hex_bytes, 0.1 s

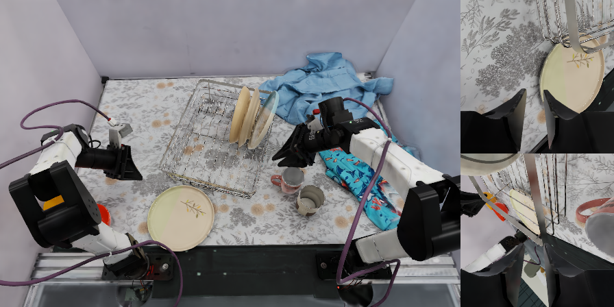R 125 690 395, -70 69 20, 61 72 -34, 24. L -303 750 380, 63 72 28, 76 -50 -42, 22. Camera 849, -2 86 52, 100 2 0

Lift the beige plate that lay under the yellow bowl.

800800800800800800BC27E17FD81A7F37D67F7C22
